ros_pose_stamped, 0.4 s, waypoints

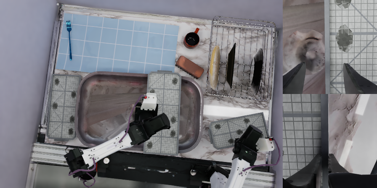R 166 -421 93, 16 -50 -85, -95 -31 1, 7. L 261 52 185, 69 5 -72, 7 -100 -1, 42. Camera 148 55 1505, 14 2 -99, 13 -99 0
right_pose: {position: {x: 0.1658, y: -0.4210, z: 0.0928}, orientation: {x: 0.779, y: -0.565, z: 0.219, w: 0.162}}
right_gripper: {position: 0.0067}
left_pose: {position: {x: 0.2606, y: 0.0516, z: 0.1851}, orientation: {x: -0.926, y: -0.029, z: -0.375, w: 0.018}}
left_gripper: {position: 0.0421}

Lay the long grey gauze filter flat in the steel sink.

right_pose: {position: {x: 0.1686, y: -0.4226, z: 0.0685}, orientation: {x: 0.781, y: -0.564, z: 0.216, w: 0.161}}
right_gripper: {position: 0.0000}
left_pose: {position: {x: 0.2571, y: 0.0476, z: 0.1579}, orientation: {x: -0.927, y: -0.027, z: -0.374, w: 0.016}}
left_gripper: {position: 0.0420}
